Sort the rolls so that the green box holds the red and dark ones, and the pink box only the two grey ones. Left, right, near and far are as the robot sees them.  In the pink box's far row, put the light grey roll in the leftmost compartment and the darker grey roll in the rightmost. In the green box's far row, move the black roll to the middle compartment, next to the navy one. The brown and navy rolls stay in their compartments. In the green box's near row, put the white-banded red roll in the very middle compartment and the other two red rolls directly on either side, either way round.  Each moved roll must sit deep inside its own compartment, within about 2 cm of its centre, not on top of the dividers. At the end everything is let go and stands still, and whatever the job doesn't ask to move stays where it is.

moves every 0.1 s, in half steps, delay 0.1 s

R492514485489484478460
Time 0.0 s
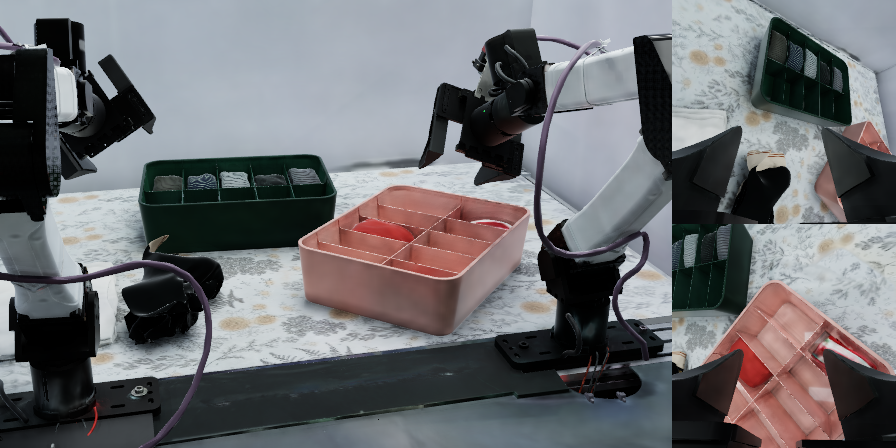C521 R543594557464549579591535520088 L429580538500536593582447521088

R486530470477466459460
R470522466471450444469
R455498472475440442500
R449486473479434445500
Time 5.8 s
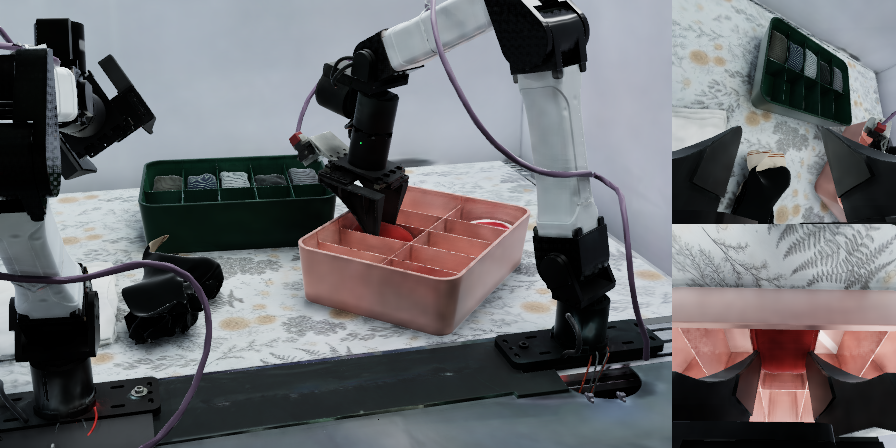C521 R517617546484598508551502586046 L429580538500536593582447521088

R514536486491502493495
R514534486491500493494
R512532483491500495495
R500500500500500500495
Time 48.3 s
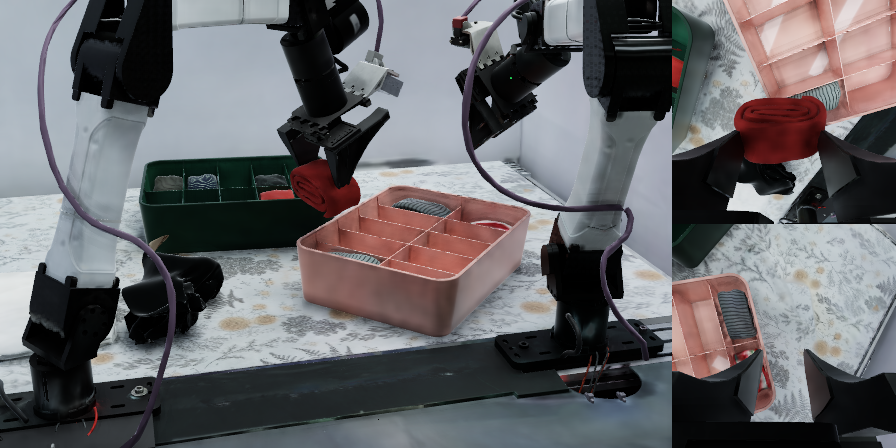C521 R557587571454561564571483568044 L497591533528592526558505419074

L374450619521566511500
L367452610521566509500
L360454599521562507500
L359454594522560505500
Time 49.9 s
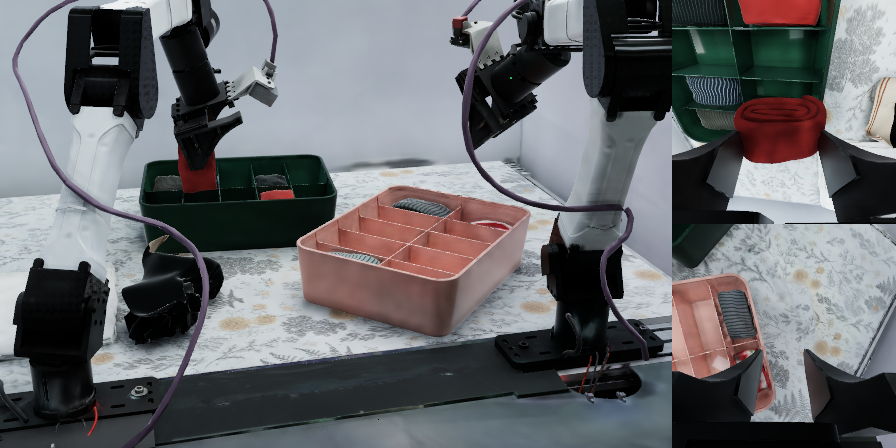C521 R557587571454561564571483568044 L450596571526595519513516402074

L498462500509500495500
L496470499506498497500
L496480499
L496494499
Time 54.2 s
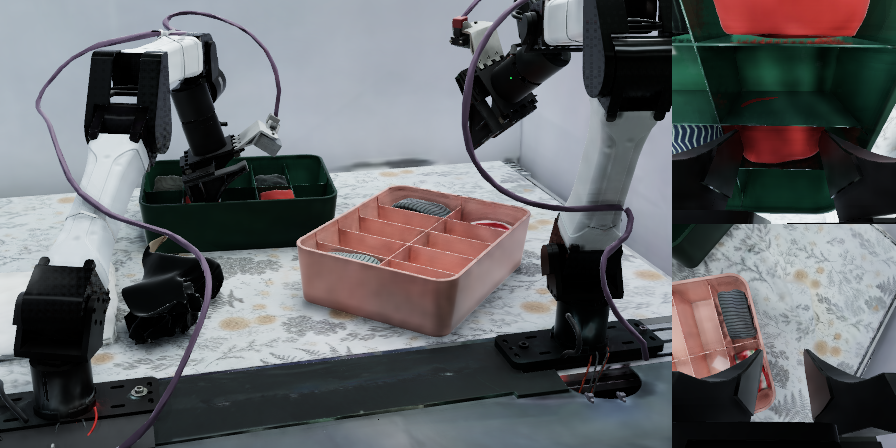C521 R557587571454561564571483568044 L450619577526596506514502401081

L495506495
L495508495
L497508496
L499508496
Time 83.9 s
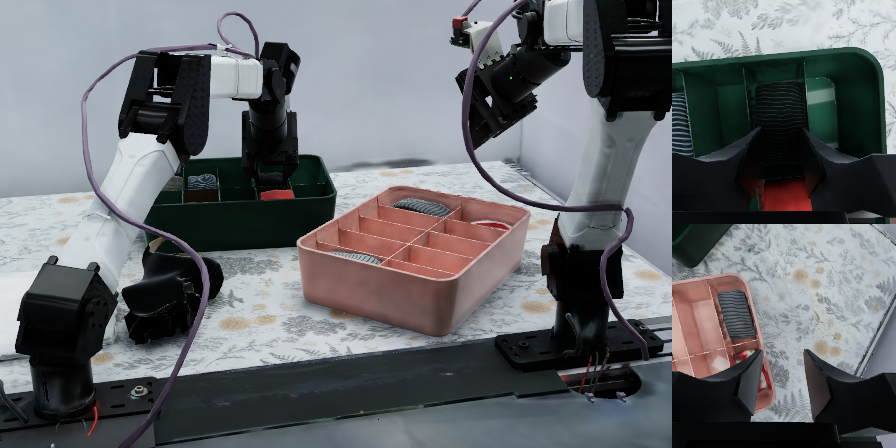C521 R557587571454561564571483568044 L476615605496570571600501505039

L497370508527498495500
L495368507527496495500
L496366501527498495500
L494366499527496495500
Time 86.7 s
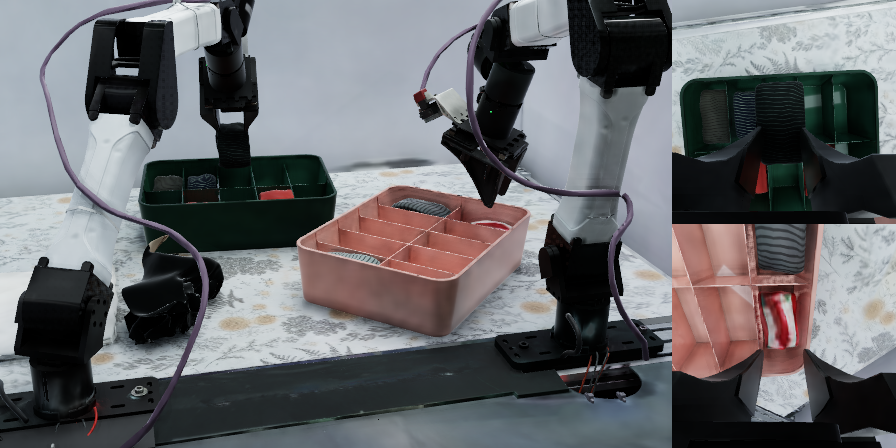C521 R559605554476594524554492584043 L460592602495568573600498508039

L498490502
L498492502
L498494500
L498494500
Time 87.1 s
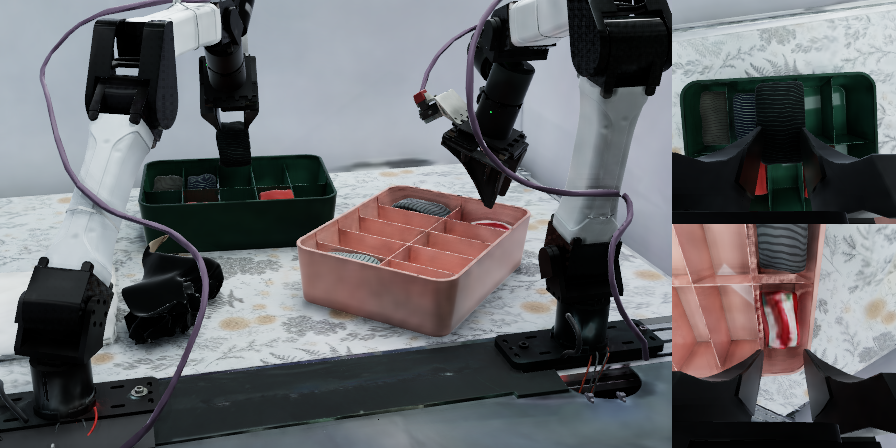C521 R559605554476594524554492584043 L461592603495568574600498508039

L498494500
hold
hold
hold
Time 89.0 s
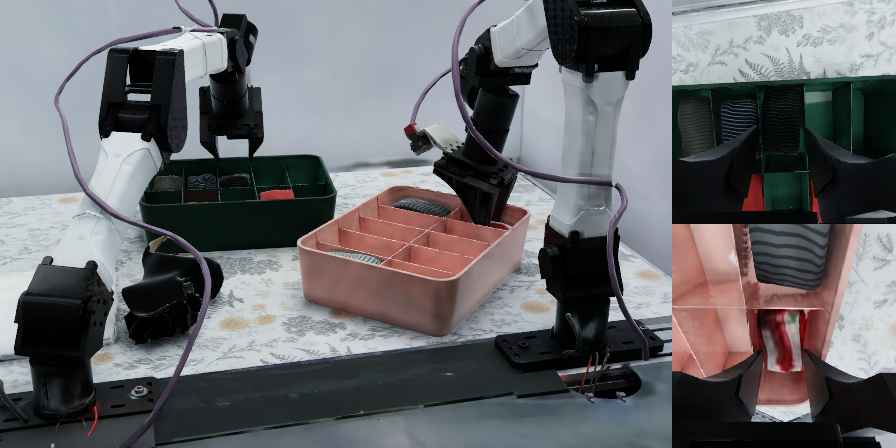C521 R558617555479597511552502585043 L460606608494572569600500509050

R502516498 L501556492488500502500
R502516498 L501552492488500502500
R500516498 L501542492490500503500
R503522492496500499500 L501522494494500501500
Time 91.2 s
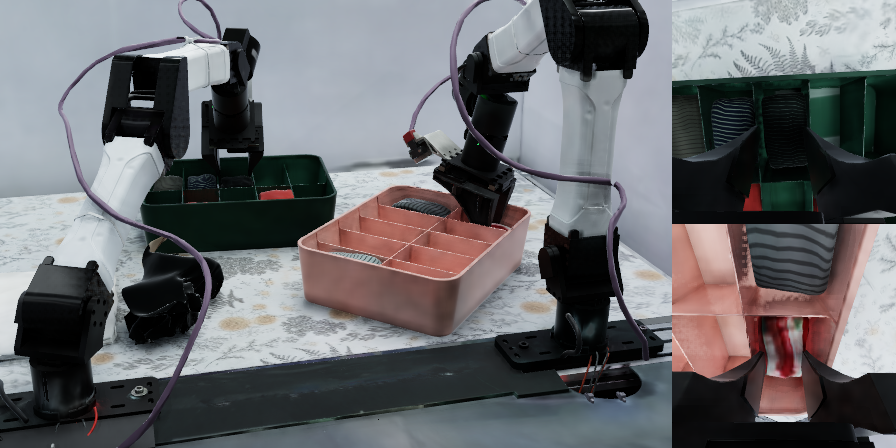C521 R558620555479597510552503585037 L460612607493575566600502509048

R510530467484500496500 L501502496
R510528467484500496500 L499502496
R510528467484500496500 L499502496
R510528467484500496500
R510528467484500496500
R510528467484500496500
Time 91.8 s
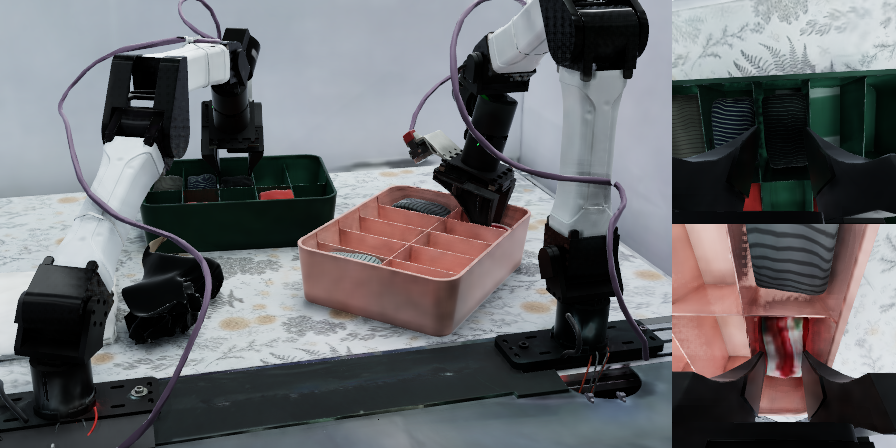C521 R558620555479597510552503585037 L460612607493575566600502509048

R510528467484500496500
R510528467484500496500
R506514483492502497500 L502482500502500498500
R503498496500502500500 L502464498506500499500
R500486498502502500500 L503448494508500497500
R500476500506502501500 L502434488510500497500
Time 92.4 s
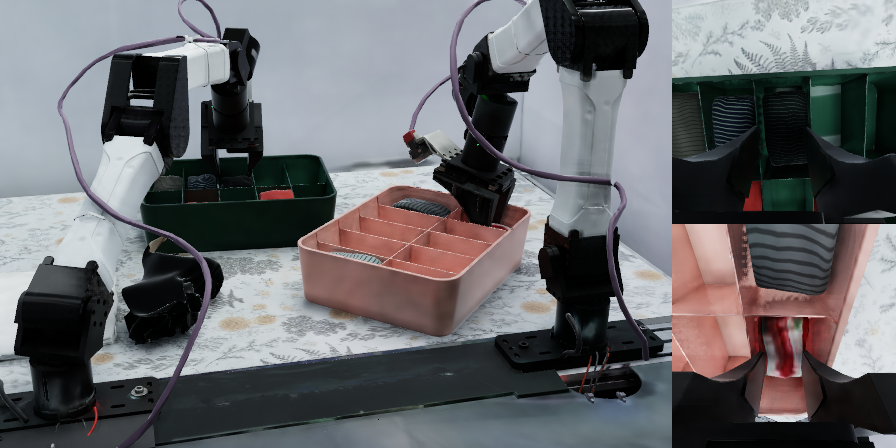C521 R558620555479597510552503585037 L459612606492576565600502509048

R498464500508500501500 L501404492519500496500
R496454501512500504500 L501368504529500494500
R496438499516500504500 L498330518542500489500
R496424499520500505500 L494306528550498488500
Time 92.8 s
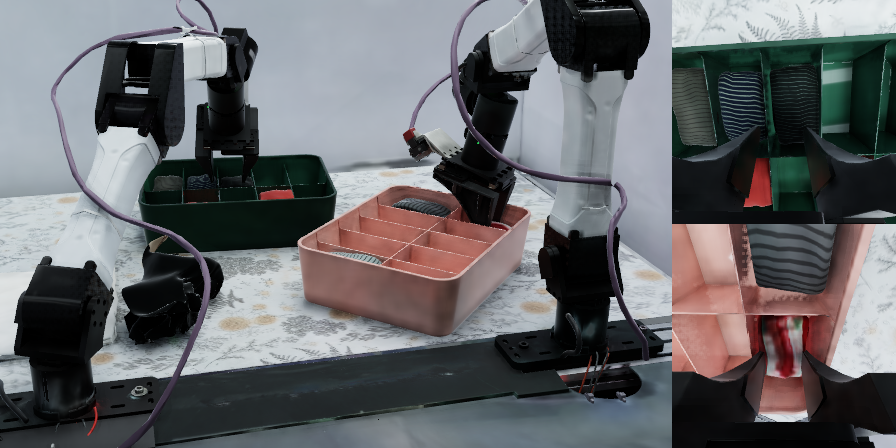C521 R558619555479597512552501585037 L458610600491579560599504509048

R497412496521500507500 L454328514548490490500
R497406490521502507500 L419356506543484492500
R498400488523502507500 L370392477535474494500
R496394485525502507500 L343402467535468494500
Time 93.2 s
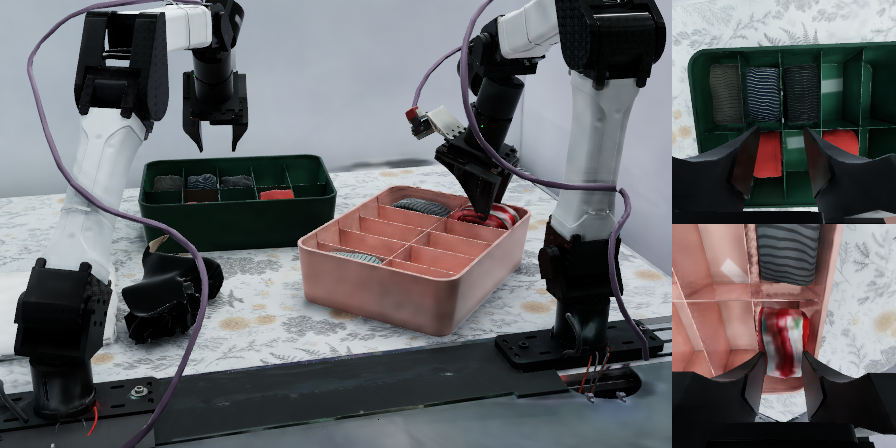C521 R557610555476595521552494585037 L452597594490576565599502512048

R498382482527512508500 L341406449537466497500
R503372478529522510500 L355402439541468497500
R476382511523540509500 L385404441542472499500
R450396544513554508500 L404408447542476501500
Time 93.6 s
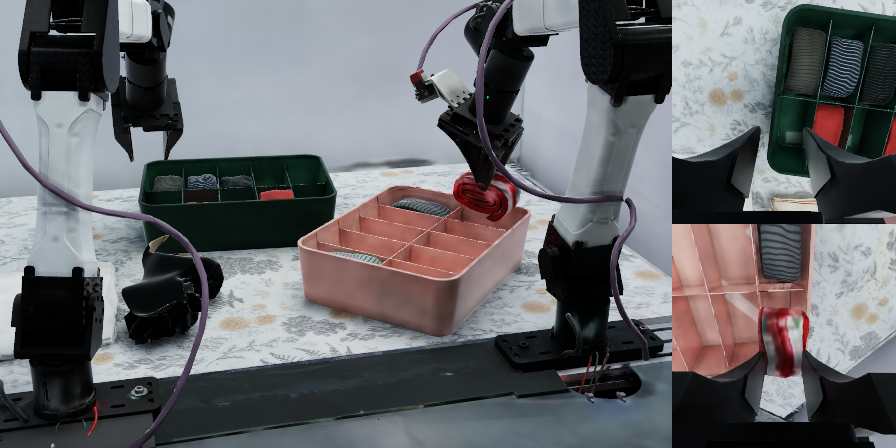C521 R557597554474590534556485582037 L427596577480577560596503529048

R403428580505562509500 L431418473540482501500
R378460599497568510500 L449428491536486503500
R363478591500570512500 L469434518534492502500
R354474584508572515500 L481438536532494504500
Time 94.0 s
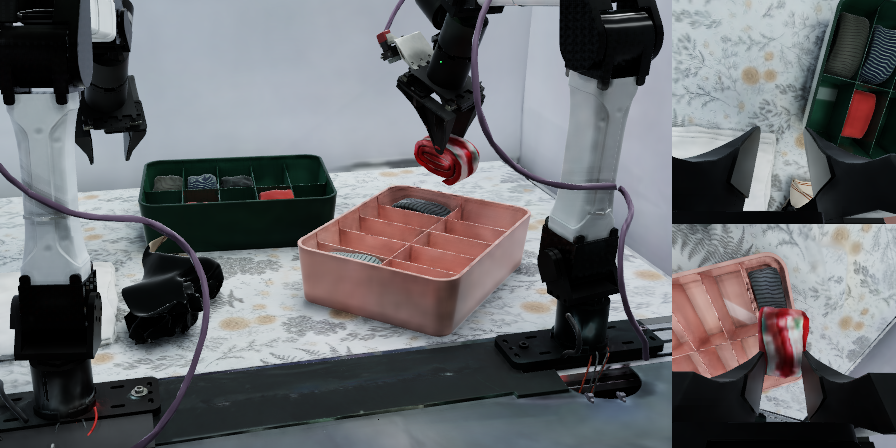C521 R539588567479589541572486568037 L417592564475575561593501537048

R348462567518570520500 L488438545532496504500
R339452560523570525500 L488438547532496504500
R337454545526568532500 L488438545532496504500
R336458533526568536500 L488438545530496504500
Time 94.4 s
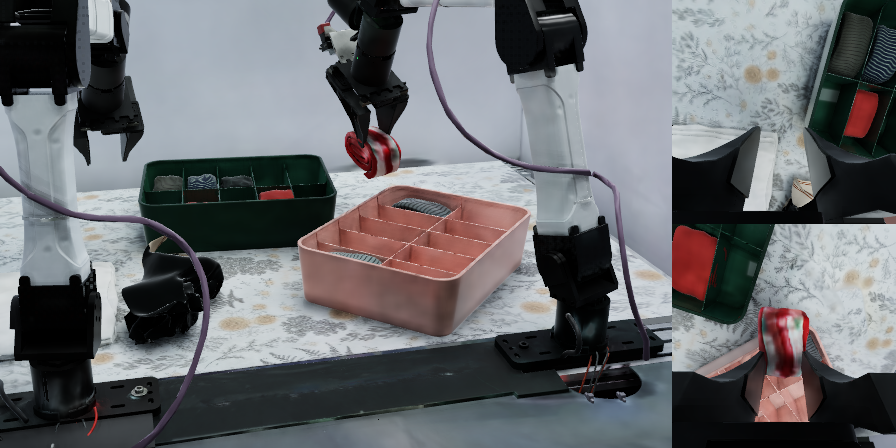C521 R512589577484586549587489547037 L417592564474574562593501538048

R339462513525562540500 L489440541530496504500
R336460503527558544500 L491446535526498503500
R356468493523546537500 L492454531522498503500
R372476491520538533500 L495466524516498502500
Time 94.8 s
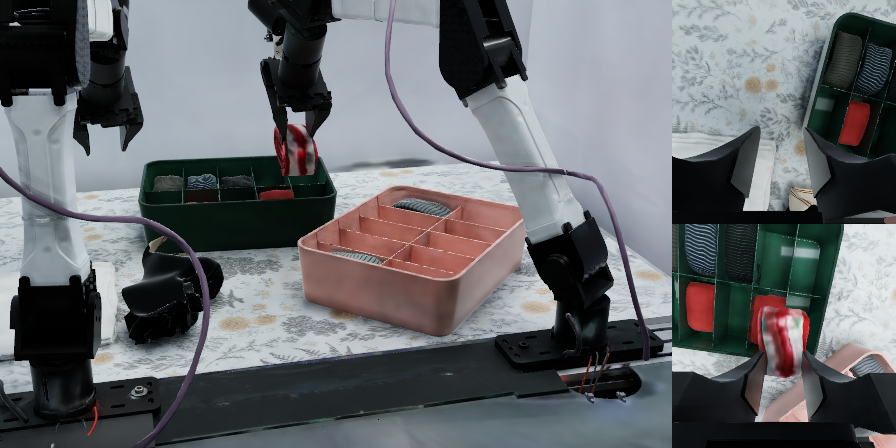C521 R482589578482578560596501527037 L416588567473569567592499538048

R413494499514528520500 L496480518510500501500
R449508505509520511500 L499490510
R487500510508516503500
R507482511508514501500
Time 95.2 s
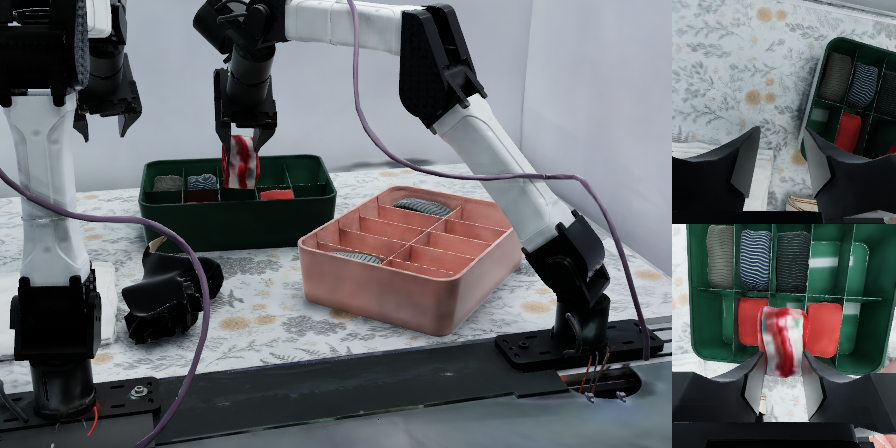C521 R465594575480574564598509520037 L415585570472564571592497539048

R512462514510512503500 L502506498
R512454514511510506500 L502506498
R512456514509510505500 L502506498
R513458512510510503500 L502506498
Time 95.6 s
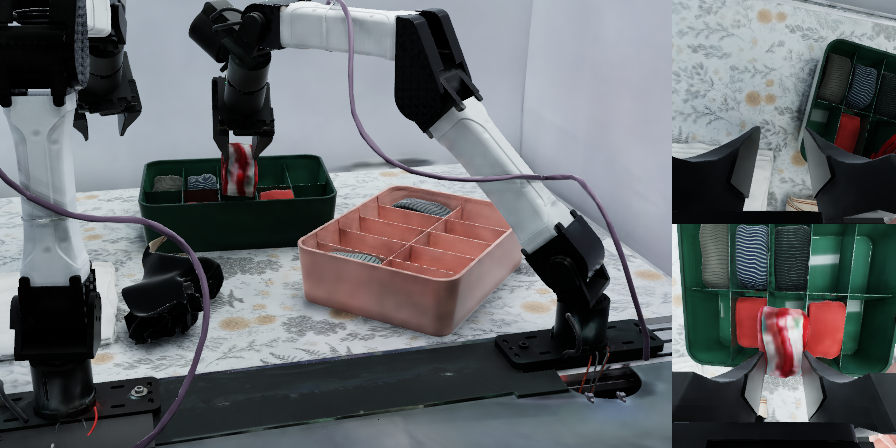C521 R465596575482575564598509518037 L415584570472564572592497539048

R513460512510508503500 L502506498
R509464507508506503500 L502506498
R508478503 L502506498
R506482499 L502506498
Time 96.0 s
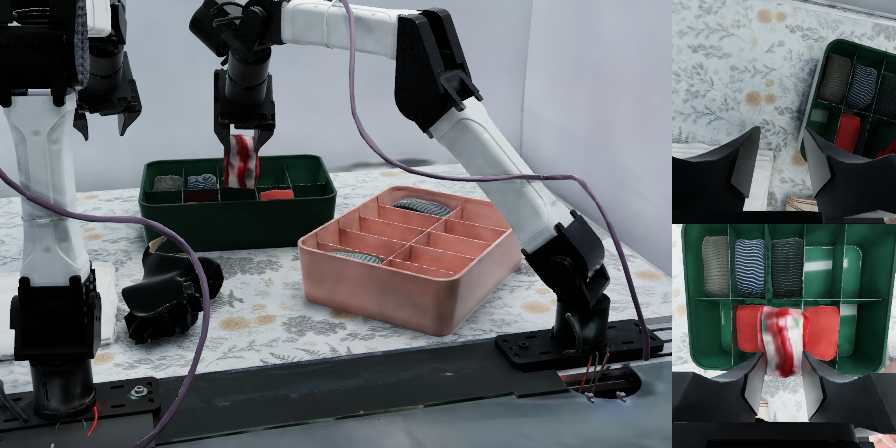C521 R465593577484572567599508515037 L415584570472564572592497539048

R502482498 L502506498
R500486498 L502506498
R500486498 L502506498
R500486498 L502506498
R498486498 L502506498
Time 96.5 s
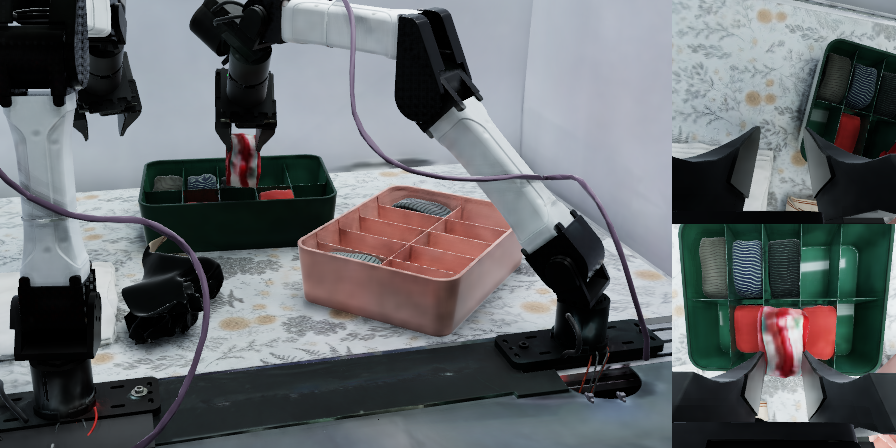C521 R466592577484572567599508514037 L415584570472564571592497539048

R498490498 L500504498
L500504498
R498506500
R498508500
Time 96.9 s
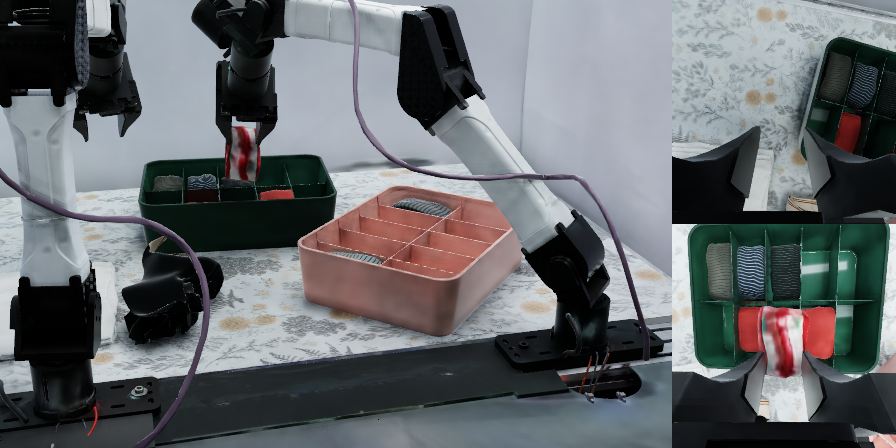C521 R466590577483571568599510514037 L415585569472564571592497539048

R498508500
R498508500
R498508500
R498508500
R498508500
R498508500
R492532501497498496500
R488560500493498491500
R483584504491498489500
R483604506490498485500
R487600504490498485500
R489588505492498487500
R491568505493500491500
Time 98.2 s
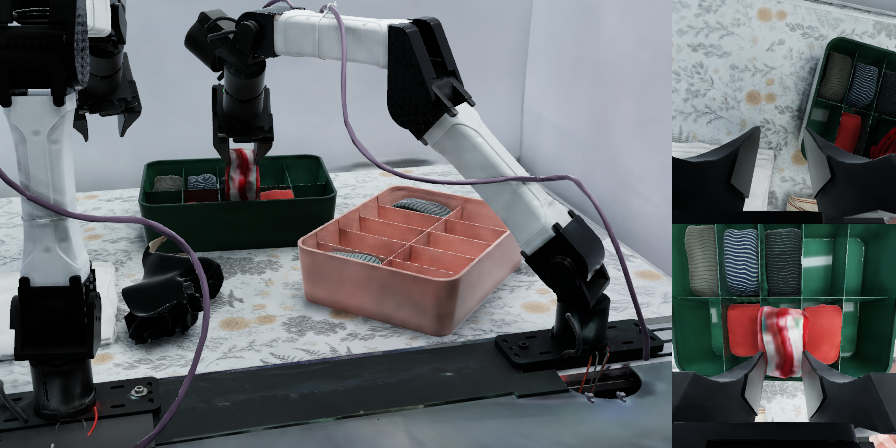C521 R465600578488575565599504514037 L415585569472564571592497539048

R491556505495500493500
R491556505495500493500
R496552501495500493500
R496552499495500493500
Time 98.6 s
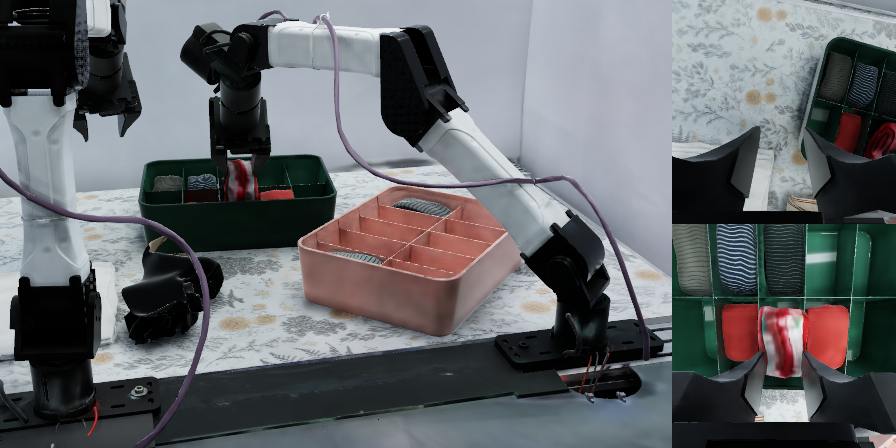C521 R464604578489575565599503514037 L415585569472564571592497539048

R498550500495500493500
R498552500495500493500
R498558502493500493500
R498562502493500491500
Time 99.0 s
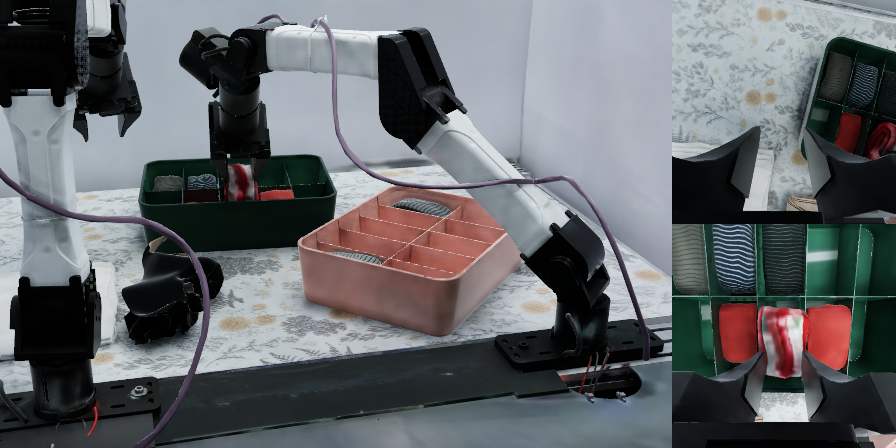C521 R464606578489576564599502514037 L415585569472564571592497539048

R498558500493500493500
R496548499495498493500
R498538498495498495500
R498534498497498496514
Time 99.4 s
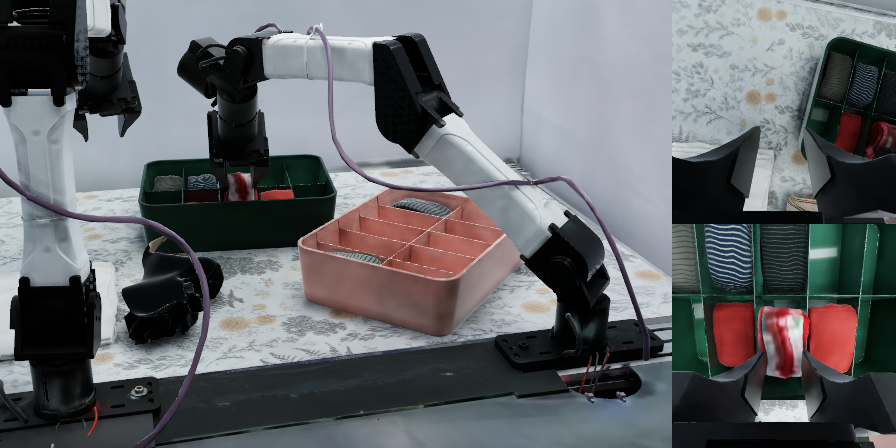C521 R464609578491577563599500514037 L415585569472564571592497539048

R498534498497498496509
R498534498497498496506
R500534498497500496500
R503536496495500493500
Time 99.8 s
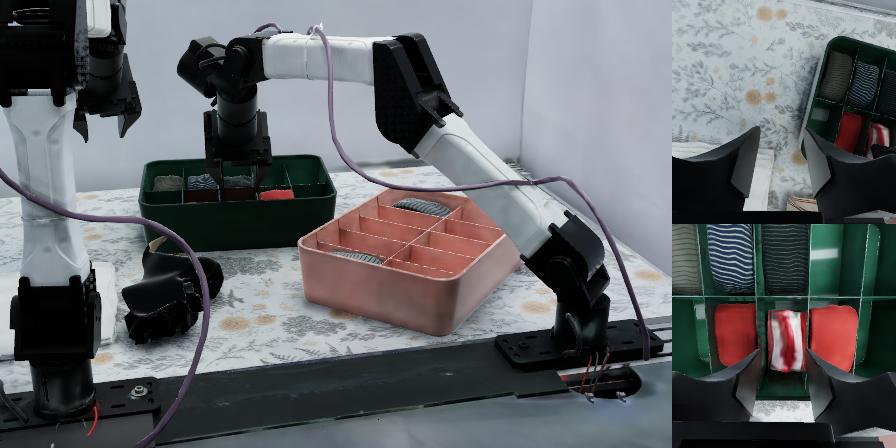C521 R463609579490576564599501514046 L415585569472565571592497539048

R504534497495500493500
R504524497495500495500
R504506497
R504494497
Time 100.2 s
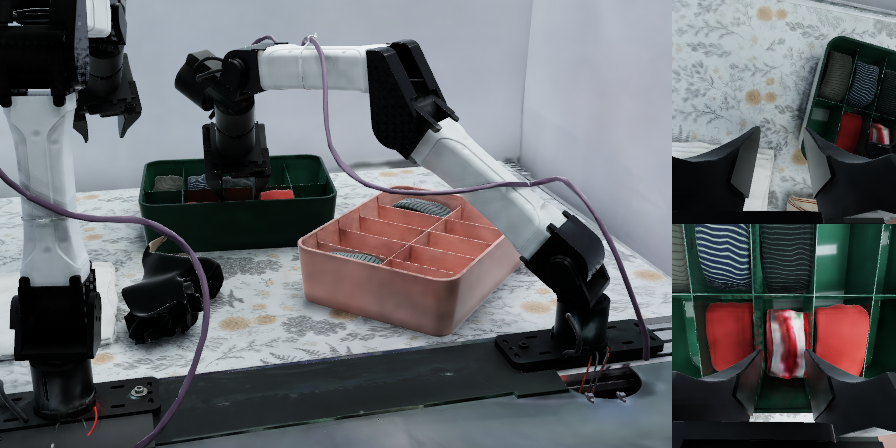C521 R463614579492578562599499514046 L415585569472565571592497539048

R504494497
R504494497
R504494497
R504494497
R504492497
R504494499
R502492498
R502494498
R502492498
R504492501
R502492500
R502492502
R500492500
R500492502
R500492502
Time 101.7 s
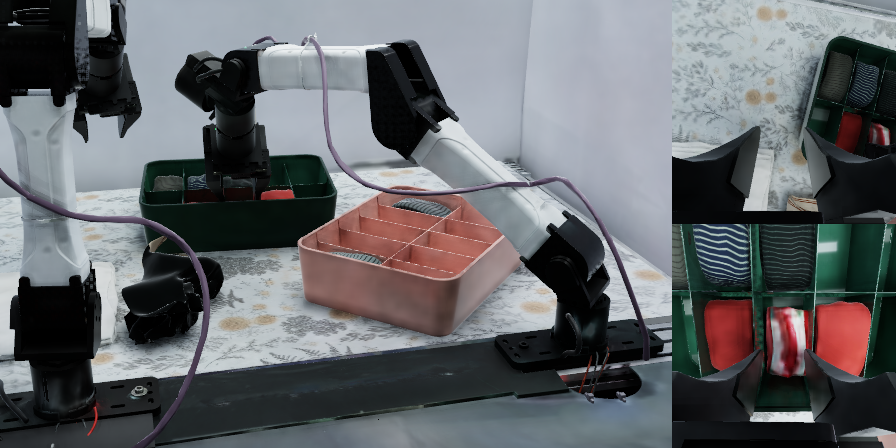C521 R464614578492579561599499514045 L415585569472565571592497539048

R500492502
R500494502
R500494502
R500494502
R500494502
R500494502
R500494502
R500494502
R500472502505500505500
R500450502507500507500
R504426501509500511500
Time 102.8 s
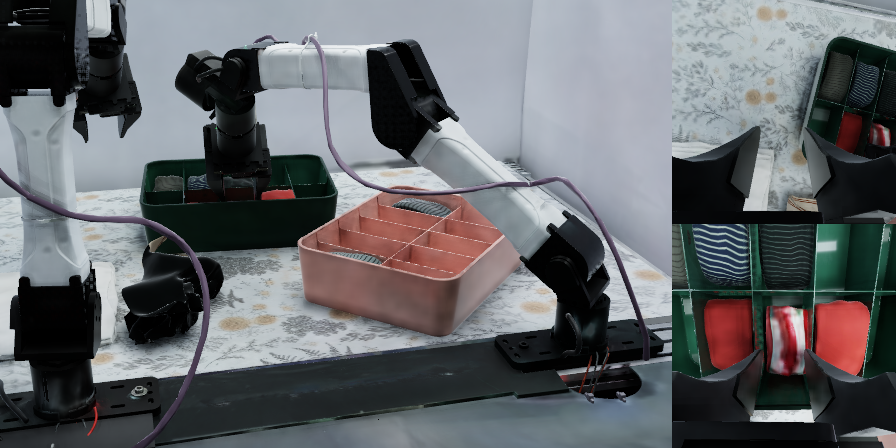C521 R464613578492579561599499514045 L415585569472565571592497539048

R504410501510500513500
R502388500515500522500
R502376498520500529500
R539402467515500522500
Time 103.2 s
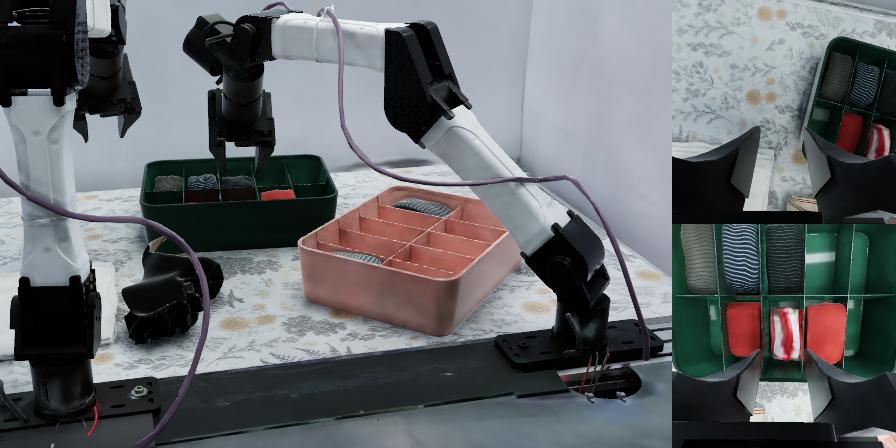C521 R465598577487575565599505514045 L415585569472565571592497539048

R566424444512500518500
R584456430509500511500
R575472433507500511500
R549490450507500511500
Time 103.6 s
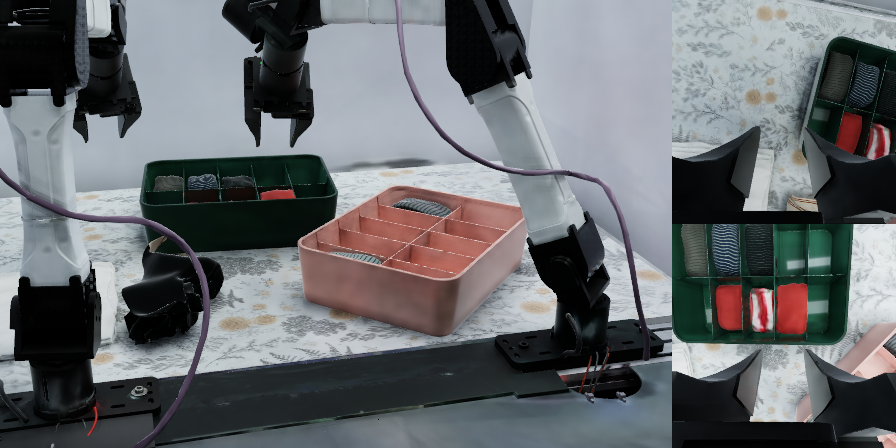C521 R481586567485572567599508514045 L415585569472565571592497539048

R531508464503500508500
R506518485503500506500
R488522498501500506500
R477518505503500506500
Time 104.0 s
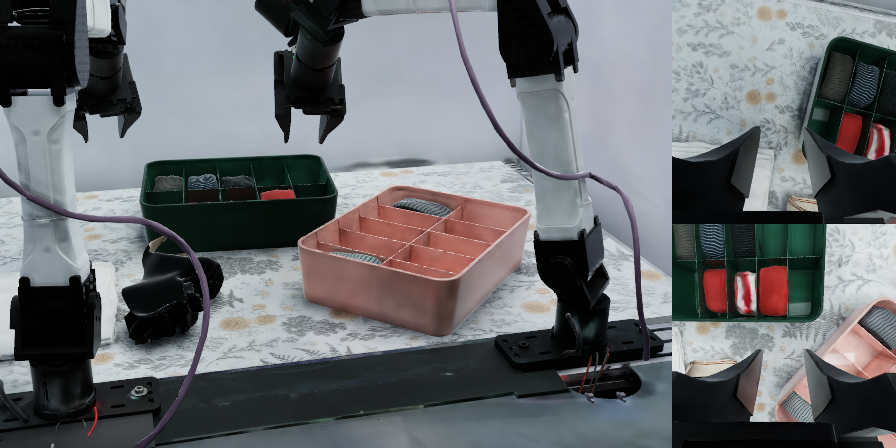C521 R490583560483571568599509515045 L415585569472565571592497539048

R473516507503500506500
R475518507
R477518505
R479518505
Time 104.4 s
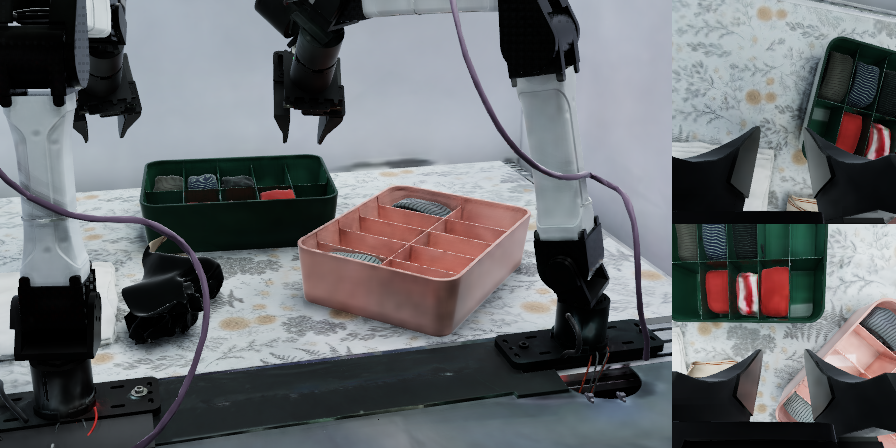C521 R489583560482570569598510515045 L415585569472565571592497539048

R485516506
R489514505
R494516503
R498516502
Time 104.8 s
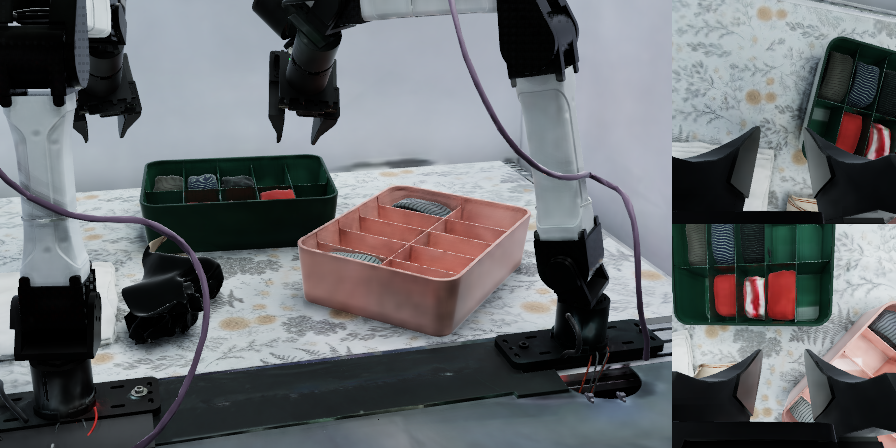C521 R487583560480569570598513515045 L415585569472565571592497539048

R502512500
R502504498
hold
hold
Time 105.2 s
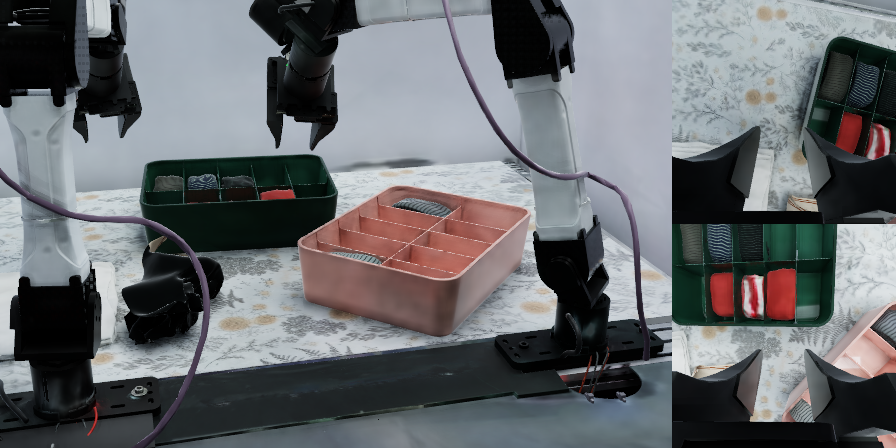C521 R487585560481570569598512515045 L415585569472565571592497539048

hold
hold
hold
hold
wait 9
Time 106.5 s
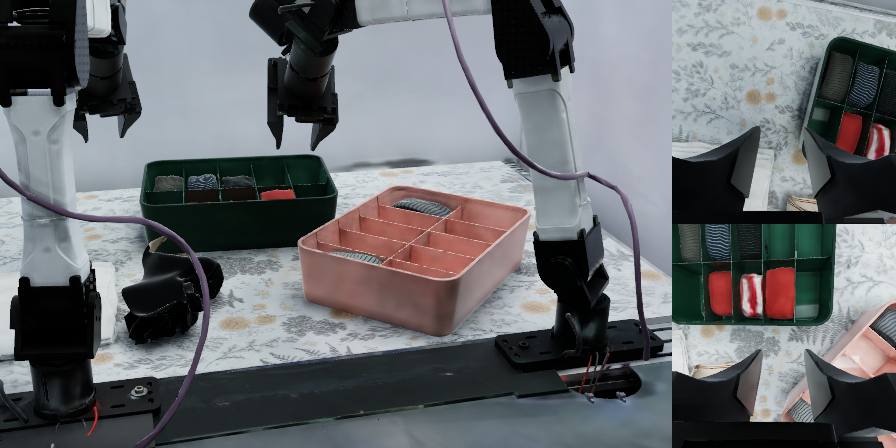C521 R487586560482570569598511515045 L415585569472565571592497539048

hold
hold
hold
hold
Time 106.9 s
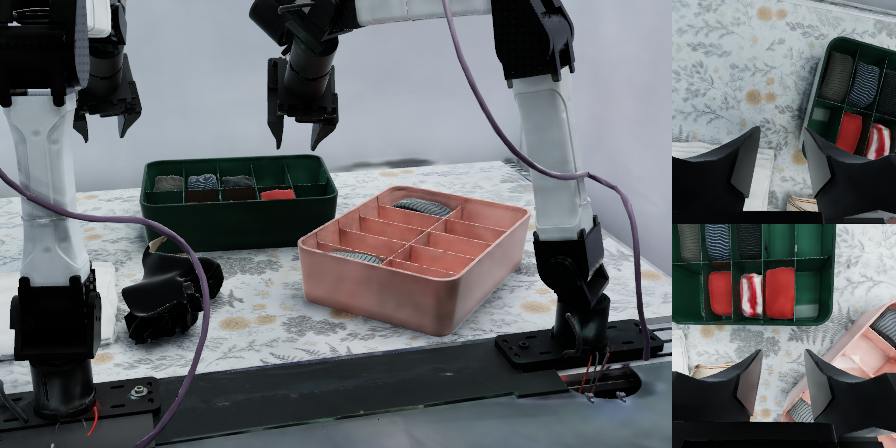C521 R487586560482570569598511515045 L415585569472565571592497539048

hold
hold
hold
hold
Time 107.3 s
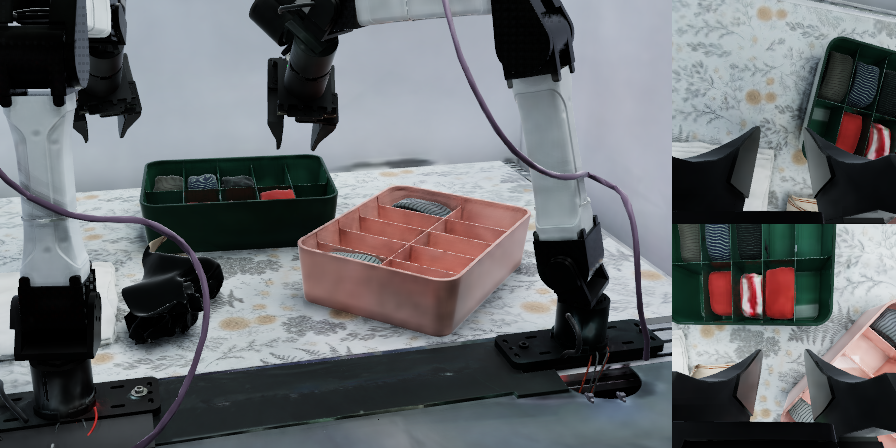C521 R487586560482570569598511515045 L415585569472565571592497539048

done
